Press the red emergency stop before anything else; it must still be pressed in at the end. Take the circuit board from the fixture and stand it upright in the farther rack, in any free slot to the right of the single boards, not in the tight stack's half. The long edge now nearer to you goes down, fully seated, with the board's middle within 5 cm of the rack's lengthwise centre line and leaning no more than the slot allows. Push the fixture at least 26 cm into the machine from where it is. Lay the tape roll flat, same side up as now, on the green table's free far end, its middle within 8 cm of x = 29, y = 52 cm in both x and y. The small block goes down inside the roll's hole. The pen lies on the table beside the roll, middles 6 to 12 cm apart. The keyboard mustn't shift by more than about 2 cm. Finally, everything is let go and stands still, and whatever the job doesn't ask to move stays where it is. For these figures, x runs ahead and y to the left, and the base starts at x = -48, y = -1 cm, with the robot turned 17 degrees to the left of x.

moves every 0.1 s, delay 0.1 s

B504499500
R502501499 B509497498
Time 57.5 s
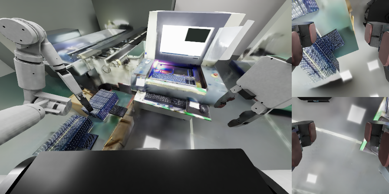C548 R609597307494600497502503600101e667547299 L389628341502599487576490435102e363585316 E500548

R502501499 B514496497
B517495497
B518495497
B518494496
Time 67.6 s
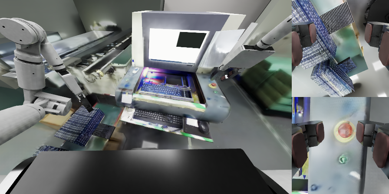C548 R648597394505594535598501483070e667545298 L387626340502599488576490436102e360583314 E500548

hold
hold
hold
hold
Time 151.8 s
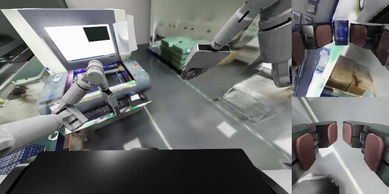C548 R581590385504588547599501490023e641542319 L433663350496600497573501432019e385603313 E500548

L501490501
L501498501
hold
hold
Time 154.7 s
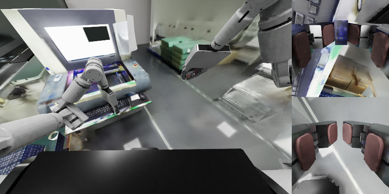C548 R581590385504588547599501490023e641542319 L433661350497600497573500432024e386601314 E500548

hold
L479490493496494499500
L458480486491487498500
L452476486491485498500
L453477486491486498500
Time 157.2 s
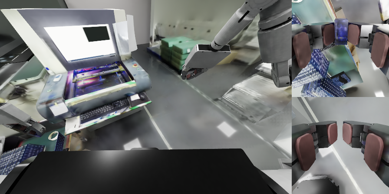C548 R581590385504588547599501490023e641542319 L313652297507599487600493503024e319594250 E500548

L451513477502493503500
L451514478502492503500
L452518490503492502500
L453523501502493502500
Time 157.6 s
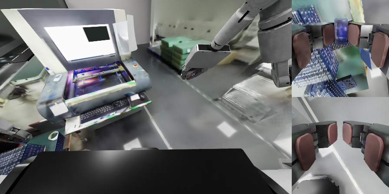C548 R581590385504588547600501490023e641542319 L291658288504600492599497513024e319597242 E500548

L461527515501494502500
L468530528501494502500
L475532533500495501500
L479531536500496501500
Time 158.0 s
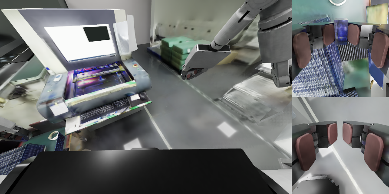C548 R581590385504588547599501490023e641542319 L275671297501600495597500523024e318594243 E500548

L485536528500496501500
L491542519
L499545508
L504545500
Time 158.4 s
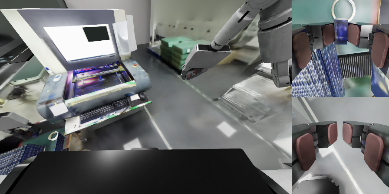C548 R581590385504588547599501490023e641542319 L268687308500600495596501527024e317592249 E500548

L507546497
L508546495e512525499
L505527496e508515501
L503507499
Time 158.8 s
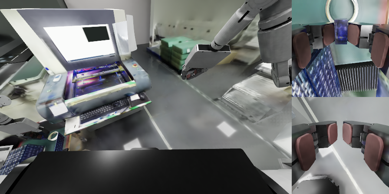C548 R581590385504588547599501490023e641542319 L271705307500600494596501527024e321600249 E500548

hold
hold
hold
L498508507499499500500
L496515514498499499500
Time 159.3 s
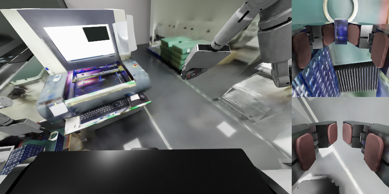C548 R580590385504588547600501490023e640542319 L271707306501600494596501527024e321600250 E500548

L496516517498500499500
L496516518498500499500
L497516516498500499500
L498515514
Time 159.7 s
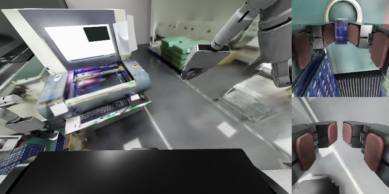C548 R581590385504588547599501490023e641542319 L268714313502600491596501527024e323595264 E500548

L500513509499500500500
L501512504e507494519
L501512502
L501512500
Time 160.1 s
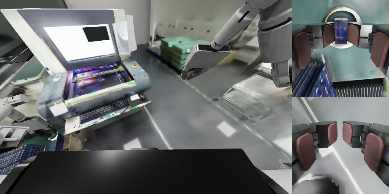C548 R581590385504588547599501490023e641542319 L267720316502599490596501528024e325592275 E500548

L501505500500500500514
L501499501500500500514
L500499500500500500506e500498503
L500499499e500498502
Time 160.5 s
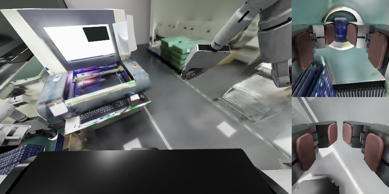C548 R581590385504588547599501490023e641542319 L267721316501599490596501527033e326591276 E500548

L500488500e495500492
L500475500
L499473500
L498473499
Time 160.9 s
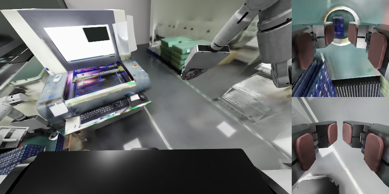C548 R581591384504588547599501490023e641542319 L268716317502599490596501527037e325592273 E500548

L498484500
L499496500
hold
hold
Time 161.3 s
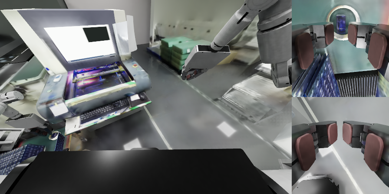C548 R581591384504588547599501490023e641542319 L267710316501599490596501527037e323591270 E500548

hold
hold
hold
hold
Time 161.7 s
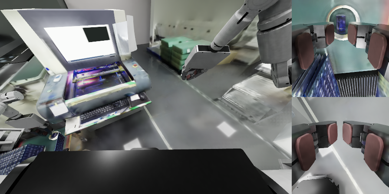C548 R581591384504588547599501490023e641542319 L267710316501599490596501527036e323591269 E500548

hold
L499477496
L498453492502501499500
L496447489502502500500
L496447487502502501500
L501450483502502500519
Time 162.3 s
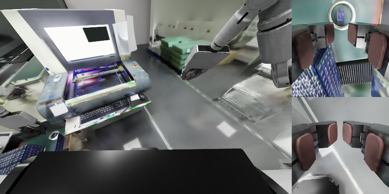C548 R581591384504588547599501490023e641542319 L268692313503600492597500525036e319589261 E500548

L504451478501503500519
L509456473500503500505
L513460469500503500500
L516464466499504499500
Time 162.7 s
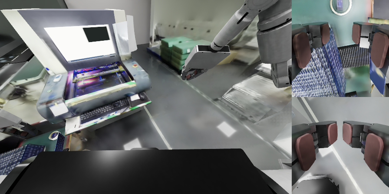C548 R581591384504588547599501490023e641542319 L272672302503600493598499521053e316588250 E500548

L519467464499504499500
L526469469499504499500
L532470474499505499500
L539475489499506499500
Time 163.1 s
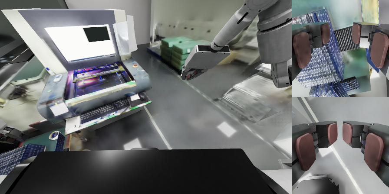C548 R581591384504588547599501490023e641542319 L282657288504599490599497515054e317592245 E500548

L546481502499507498500
L548487513498507498500
L547491522498506498500
L547492524499507498500
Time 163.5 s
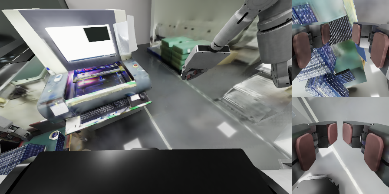C548 R581591384504588547599501490023e641542319 L302650290506599487600495507054e319595249 E500548

L548493524499507498500
L548493524498507498500e499488518
L548493524498507498500e497483517
L547493522498507498500
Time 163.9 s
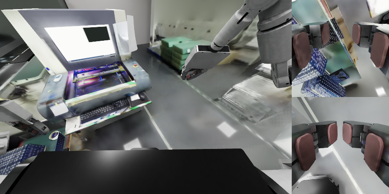C548 R581591384504588547599501490023e641542319 L324648300508598483600491498054e320593258 E500548

L549493523499508498500
L552494524500508499500
L553495524501509500500e512492534
L555496524501510501500e513492538
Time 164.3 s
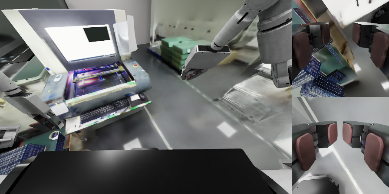C548 R581591384504588547599501490023e641543319 L345646310508598480599489487054e323589271 E500548

L556497523502509501500
L556500524503510501500
L556500523504510502500
R499498499 L557499524504510502500e515467531
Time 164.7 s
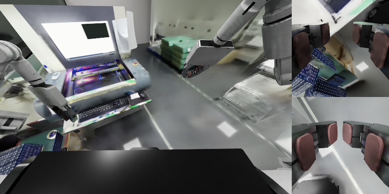C547 R573585386504588547599501490023e632537321 L362637321505598481596490474054e321576288 E500548

R499494500 L556499524503510502500e527475535
R500491500 L553498522502509503500
R500492499 L558499523502510502500
R500495499 L559500523503510501500
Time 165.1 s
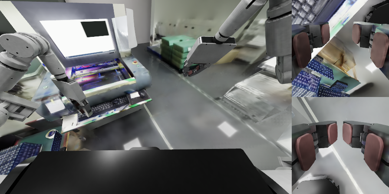C548 R581585383504588547599501489023e638539317 L394637330500599484591494459054e341571303 E500548

R500497500 L559502522504510500500e556510530
R500498500 L558504522504511499500e556514525
L560506522505511498500
L559509521506511498500
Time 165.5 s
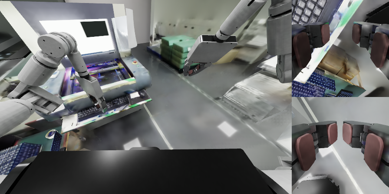C548 R581584383504588547599501489023e638538317 L419638341498600491584497446054e363574317 E500548

L557510521506511498500
L551510519505509499500e549516507
L546511518504507499500e549518504
L541513514501503499500
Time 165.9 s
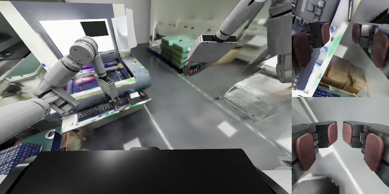C548 R581584383504588547599501489023e638538317 L442642352499600500575501434054e382577322 E500548

L532512513
L516507507e520506498
L503502501e509508496
L502501499
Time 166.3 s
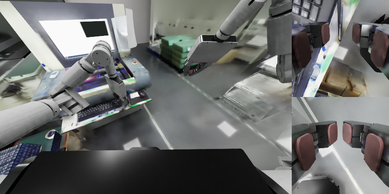C548 R581584383504588547599501489023e638538317 L452646356499600500575501433054e393580323 E500548

hold
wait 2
L496512496500502500476
L492524492500503500476
L491527491500502500493
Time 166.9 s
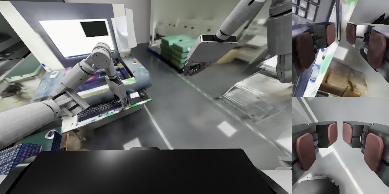C548 R581584383504588547599501489023e638538317 L451649355499600501573501432028e392583322 E500548

L493525492500502500500e497530490
L496520495499501500505e503526491
L501517497
L500511499
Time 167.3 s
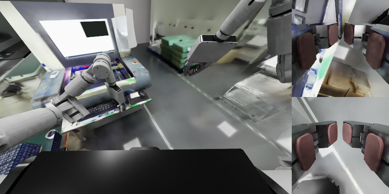C548 R581584383504588547599501489023e638538317 L449658352499600500572501430022e390593319 E500548

L499506500
L500504500500500500494
L500504500500500500493
L501503499500497500500e506509497
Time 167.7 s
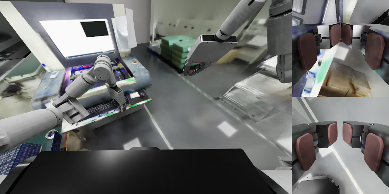C548 R581584383504588547599501489023e638538317 L449661352500600500572500430015e390594318 E500548

L502501498500494500500e509510496
L506501495500489500500
L508500494500485500500
L500500500500500500500
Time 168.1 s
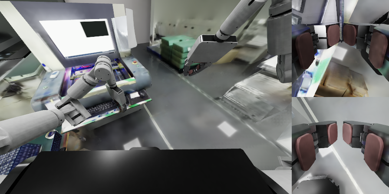C548 R581584383504588547599501489023e638538317 L450661352499600500579501438014e392597317 E500548

L500500500500500500500
L500500499500489501500
L498501502
L496501503
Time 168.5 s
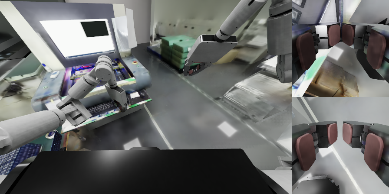C548 R581584383504588547599501489023e638538317 L450660352499600500582501443015e393597317 E500548

hold
hold
hold
L500499500500499499500
L501499499500497499500
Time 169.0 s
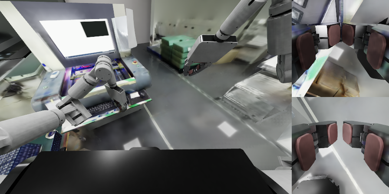C548 R581584383504588547599501489023e638538317 L449660352499600500582501443015e393597317 E500548

L503500498500494499500
L504500498500493499500
L506500498500491500500
L508500497500488500500
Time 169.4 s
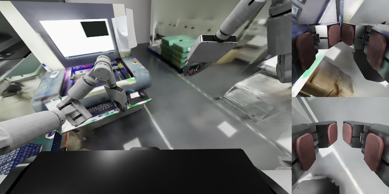C548 R581584383504588547599501489023e638538317 L450660352500600500587500451015e394598317 E500548

L510500497500486500500
L511500497500485500500
L511500498500486500500
L510501499500487500500
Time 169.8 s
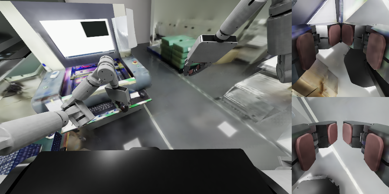C548 R581584383504588547599501489023e638538317 L454660351500600500596500471015e399599316 E500548

L508500499500489499500
L506500499500491499500
L504500500500494500500
L504500500500496500500
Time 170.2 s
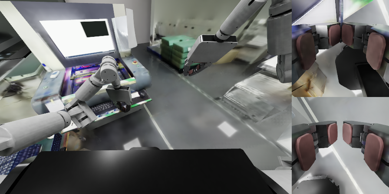C548 R581584383504588547599501489023e638538317 L457660350500600501599500486015e402600316 E500548

L502499499500498500513e496496503
L500498498500500500513e493495503
L498498495
L499499491
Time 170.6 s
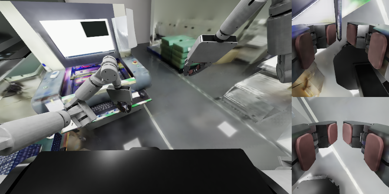C548 R581584383504588547599501489023e638538317 L458660350500600500599500489027e402599316 E500548

L500499490
L499500490
L499500494
hold
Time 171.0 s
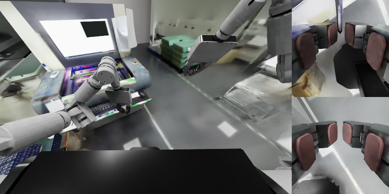C548 R581584383504588547599501489023e638538317 L458659346500600501599500489025e402601316 E500548

hold
hold
hold
hold
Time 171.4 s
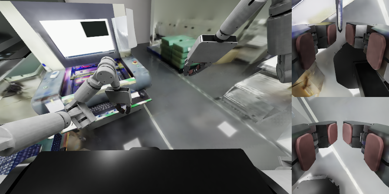C548 R581584383504588547599501489023e638538317 L458659346500600501599500489026e402601316 E500548

hold
hold
hold
hold
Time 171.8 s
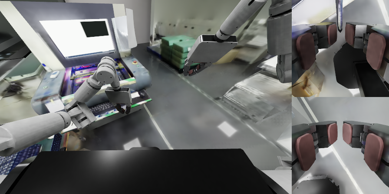C548 R581584383504588547599501489023e638538317 L458659345500600501599500489027e402601316 E500548

hold
hold
hold
hold
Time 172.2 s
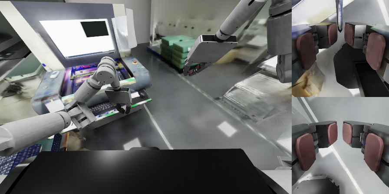C548 R581584383504588547599501489023e638538317 L458659345500600501599500489024e402601316 E500548

hold
hold
hold
hold
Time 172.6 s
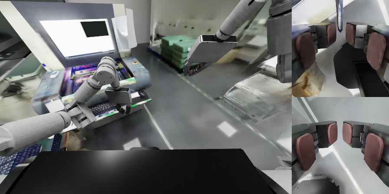C548 R581584383504588547599501489023e638538317 L458659345500600501599500489028e402601316 E500548

hold
hold
hold
hold
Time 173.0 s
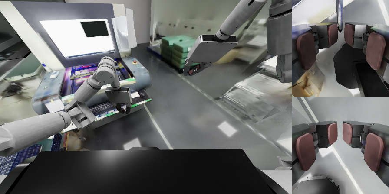C548 R581584383504588547599501489023e638538317 L458659345500600501599500489026e402601316 E500548

hold
hold
hold
hold
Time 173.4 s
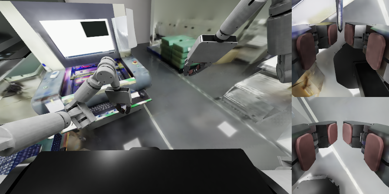C548 R581584383504588547599501489023e638538317 L458659345500600501599500489024e402601316 E500548

hold
hold
hold
hold
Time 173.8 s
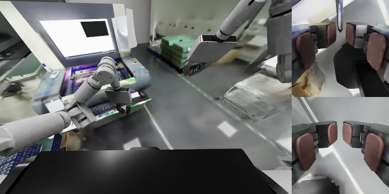C548 R581584383504588547599501489023e638538317 L458659345500600501599500489029e402601316 E500548

hold
hold
hold
hold
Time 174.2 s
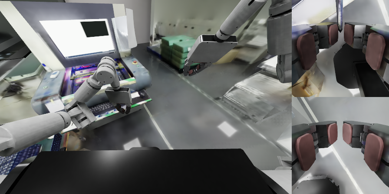C548 R581584383504588547599501489023e638538317 L458659345500600501599500489025e402601316 E500548

hold
hold
hold
hold
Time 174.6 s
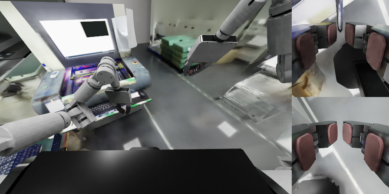C548 R581584383504588547599501489023e638538317 L458659345500600501599500489025e402601316 E500548

hold
hold
hold
hold
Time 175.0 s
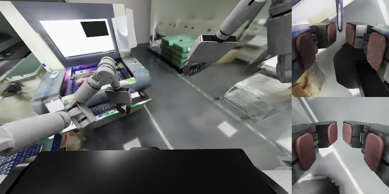C548 R581584383504588547599501489023e638538317 L458659345500600501599500489029e402601316 E500548

hold
hold
hold
hold
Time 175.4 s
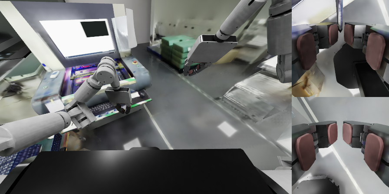C548 R581584383504588547599501489023e638538317 L458659345500600501599500489024e402601316 E500548

hold
hold
hold
hold
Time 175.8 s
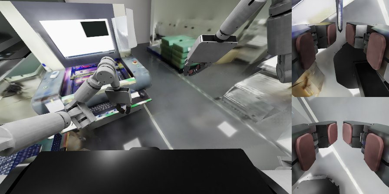C548 R581584383504588547599501489023e638538317 L458659345500600501599500489027e402601316 E500548

hold
hold
hold
hold
